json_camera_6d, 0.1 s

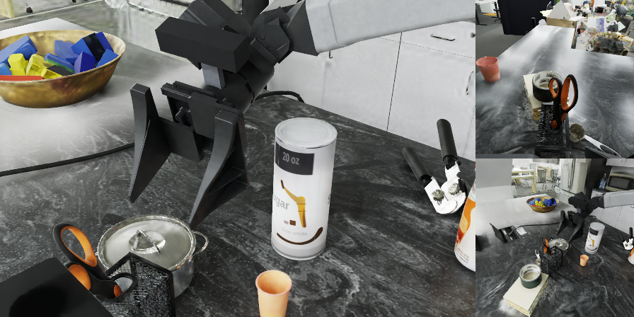R -75 48 558, -51 68 -53, -85 -32 41, 74. Camera 488, 0 -86 -50
{"arm": {"position": [-0.075, 0.048, 0.558], "rotation": [-0.115, -0.661, -0.741, -0.854, -0.316, 0.414], "gripper": 0.074}}

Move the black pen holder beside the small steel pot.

{"arm": {"position": [-0.075, 0.054, 0.561], "rotation": [-0.137, -0.662, -0.737, -0.854, -0.298, 0.427], "gripper": 0.074}}
